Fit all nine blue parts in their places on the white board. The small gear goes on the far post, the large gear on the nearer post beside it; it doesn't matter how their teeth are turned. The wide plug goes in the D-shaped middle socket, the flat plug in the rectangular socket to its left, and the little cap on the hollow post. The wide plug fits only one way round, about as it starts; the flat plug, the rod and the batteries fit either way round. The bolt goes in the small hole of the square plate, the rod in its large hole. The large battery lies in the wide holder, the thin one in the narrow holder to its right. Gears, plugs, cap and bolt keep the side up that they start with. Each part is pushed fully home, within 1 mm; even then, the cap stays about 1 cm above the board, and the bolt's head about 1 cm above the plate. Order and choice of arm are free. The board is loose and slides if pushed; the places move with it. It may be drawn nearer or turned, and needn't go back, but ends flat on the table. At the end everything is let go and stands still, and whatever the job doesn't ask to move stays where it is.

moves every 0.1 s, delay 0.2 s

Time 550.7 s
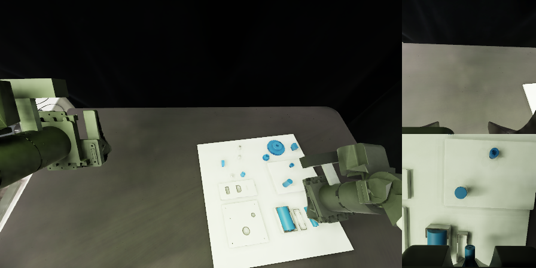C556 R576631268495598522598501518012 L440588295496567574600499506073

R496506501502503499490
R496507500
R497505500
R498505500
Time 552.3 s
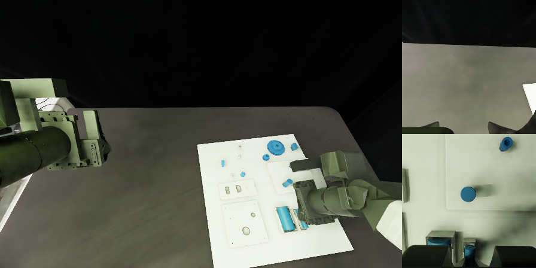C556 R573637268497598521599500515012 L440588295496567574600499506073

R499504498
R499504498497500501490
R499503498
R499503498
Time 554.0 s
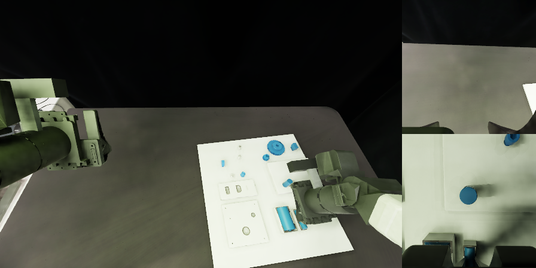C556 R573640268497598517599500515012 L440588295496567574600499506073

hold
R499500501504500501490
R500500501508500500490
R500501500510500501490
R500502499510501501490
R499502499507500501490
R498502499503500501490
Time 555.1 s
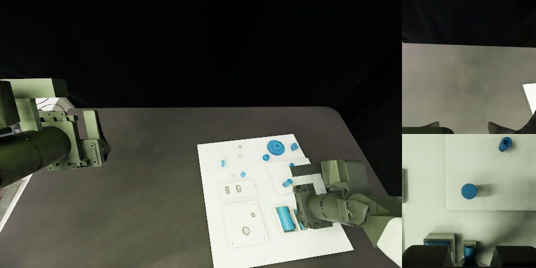C556 R573639268498596528599498515012 L440588295496567574600499506073

R500502500
R500502500
R499501500501500502514
R499499501501500502506
R499498501501500502511
R495497501501499503500
R497494500
R499491501
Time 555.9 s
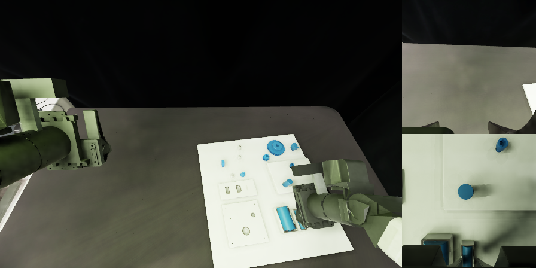C556 R573639268498596529599498514020 L440588295496567574600499506073

R499484501
R499477502
R500467508504500501500
R500460512506500500500
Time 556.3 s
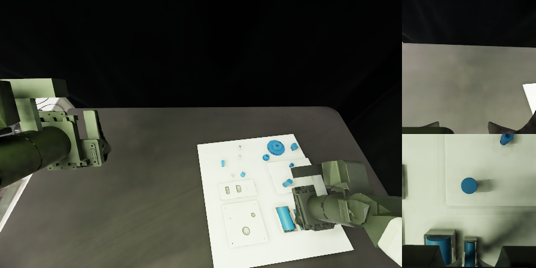C556 R573639265497597525599499514021 L440588295496567574600499506073

R501458519507501500500
R503460524507502500500
R505469540508506500500
R507480551507509500500
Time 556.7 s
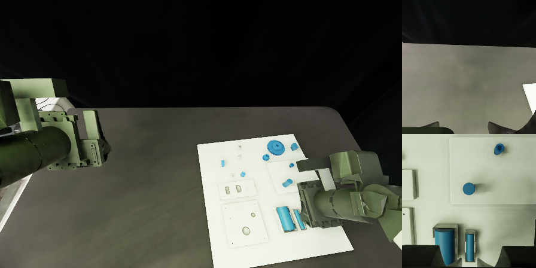C556 R573630267497597526599500513021 L440588295496567574600499506073

R509489558506512500506
R511489561507513500506
R512487558507513499505
R512487554507512499500
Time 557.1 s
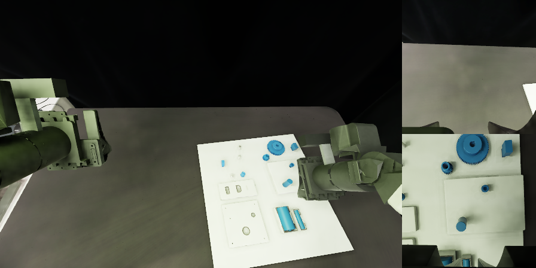C556 R573627283498595531600500506025 L440588295496567574600499506073

R511487543507511499500
R510488535506509498500
R509488521504506498500
R508489514504504498500
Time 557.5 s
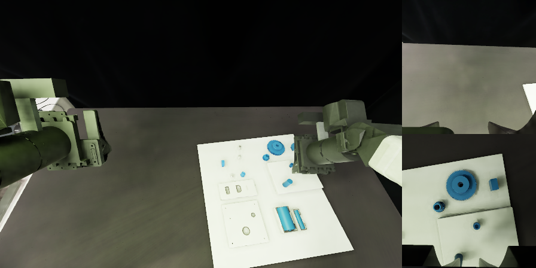C556 R574626299500594535600501496027 L440588295496567574600499506073

R507490509503503498500
R507490508503502498500
R506490508503502499500
R506489508503502499500
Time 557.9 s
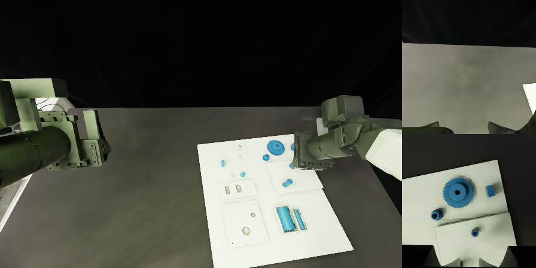C556 R575626301502594535600501493027 L440588295496567574600499506073

R506491506502501499500
R504495502
R502499499
R501500498
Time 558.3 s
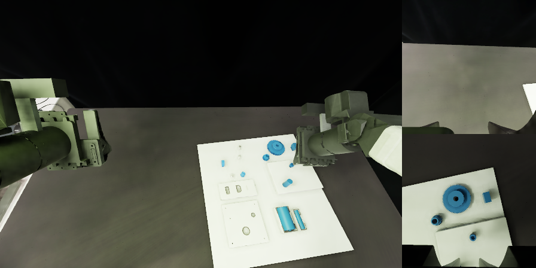C556 R576623304503592538600500492027 L440588295496567574600499506073

hold
hold
hold
hold
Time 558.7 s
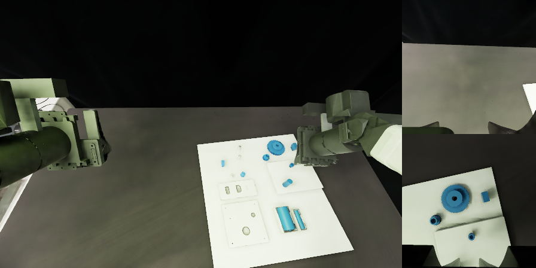C556 R576623303503593538600500491027 L440588295496567574600499506073

hold
R501510504
R501519508
R501518507
R501520503
R501521502
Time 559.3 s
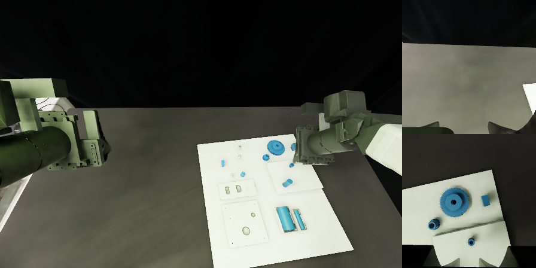C556 R577626306503592538600500491027 L440588295496567574600499506073

R501524501
R499522495
R499520493
R499518495
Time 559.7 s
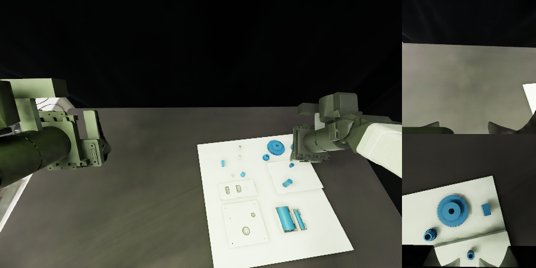C556 R577630309504592540600500491027 L440588295496567574600499506073

R500519496
R500519494
R499519493
R499519494
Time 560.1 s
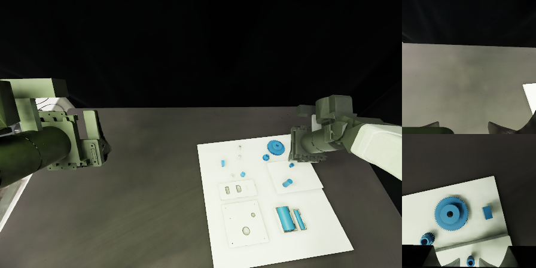C556 R578632310504592540600500491027 L440588295496567574600499506073

R499517494
R499515492
R498512491
R498511492
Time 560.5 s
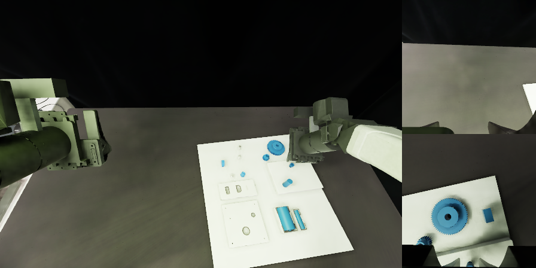C556 R578635311504592539600500491027 L440588295496567574600499506073

R498510492
R498510492
R498508492
R499505496
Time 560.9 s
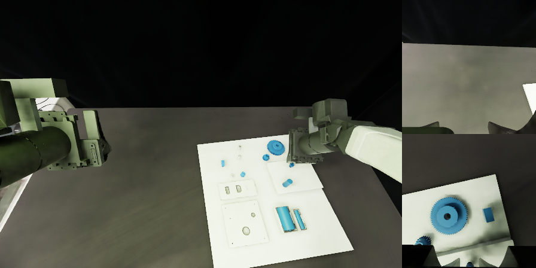C556 R578636311504592539600500491027 L440588295496567574600499506073

R499502499
hold
hold
hold
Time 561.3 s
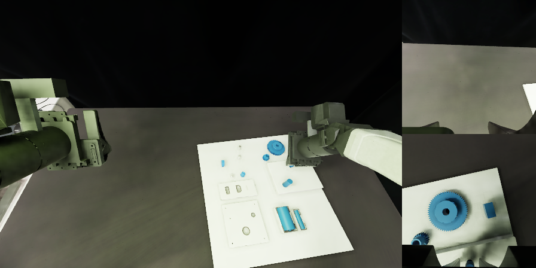C556 R578638309504593537600500492027 L440588295496567574600499506073

R499500500500500500473
R499500500500500500473
R499500500501500500486
R500500500501500500491
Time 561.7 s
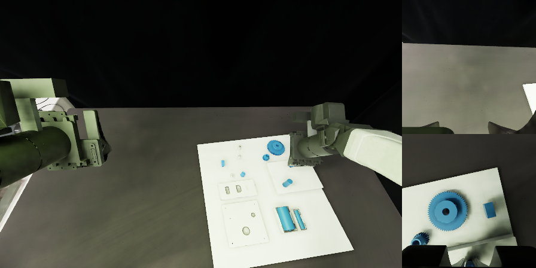C556 R578638309504593537600500492012 L440588295496567574600499506073

R500500500500500500491
R500500499500500500491
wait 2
R500497500501500500491
R500495501502500500491
R500491502503500500491
R500488503504500499491
R500484503505500499491
R500479504506500499491
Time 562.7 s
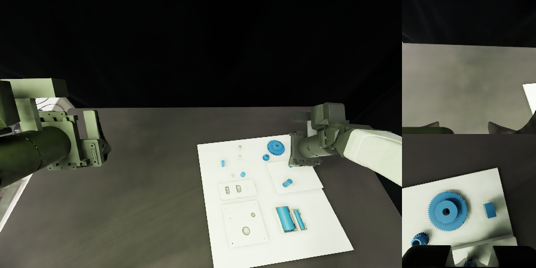C556 R578638309504593538600500492010 L440588295496567574600499506073

R501474504508501499491
R501470505509501499491
R501468505509500499491
R501467506509500499491
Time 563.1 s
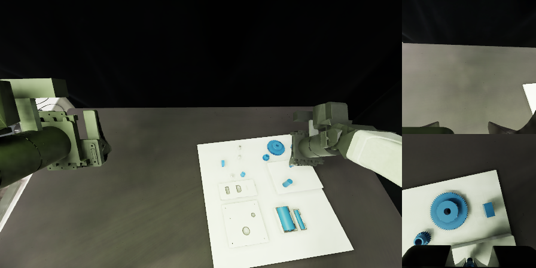C556 R578636309504591540600500492010 L440588295496567574600499506073

R494460499506498499491
R488454492503495499491
R480459487501491499491
R472465489503487498491
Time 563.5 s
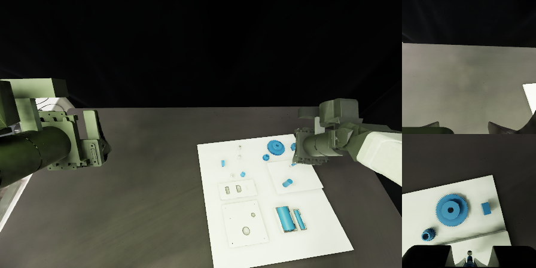C556 R577630307504591542600500492010 L440588295496567574600499506073

R469474485502485498491
R469481479499484498491
R469487473497484498491
R469491470495485499491
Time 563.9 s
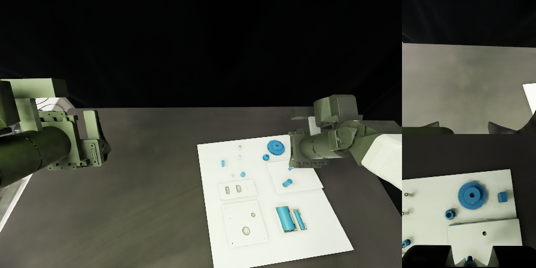C556 R569623301500592540600498505010 L440588295496567574600499506073

R469492469495485499491
R469491470496485499491
R469491470496485499491
R469491470496485499491
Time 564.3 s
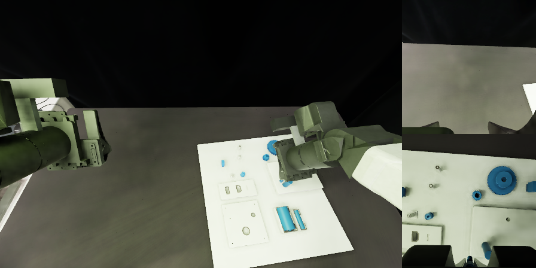C556 R558623291495595532597498522010 L440588295496567574600499506073

R469492469495485499491
R469493469495486499491
R474502474497489500491
R479510479498493501491
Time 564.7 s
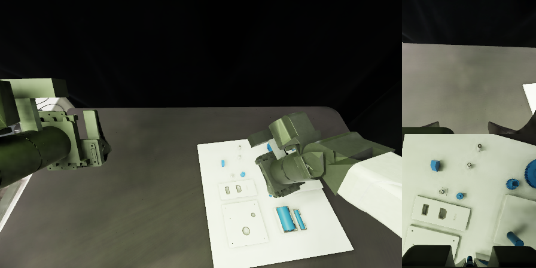C556 R549623282492597524593498538010 L440588295496567574600499506073

R484513484499496501491
R488512491
R491510495
R494509497
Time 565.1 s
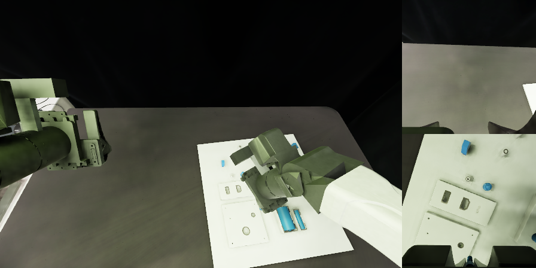C556 R542628274491598518587499550010 L440588295496567574600499506073

R495507497
R495507497
R496507497
R496504498
